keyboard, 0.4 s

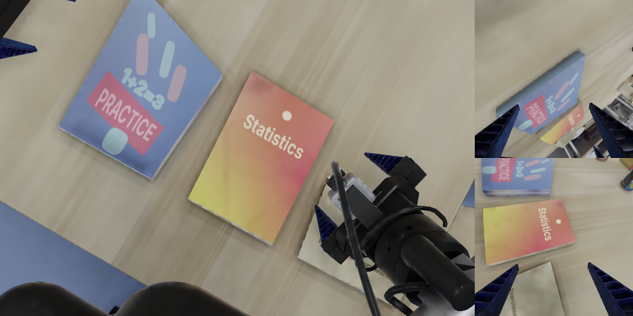R 149 1030 150, -41 70 59, 68 -20 71, 99. L -273 1032 387, 52 84 15, 65 -50 57, 100. Camera 1161, 0 98 18, 100 0 0

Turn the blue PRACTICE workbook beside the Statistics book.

R> d14 r1 s8 L> a2 r3 x1
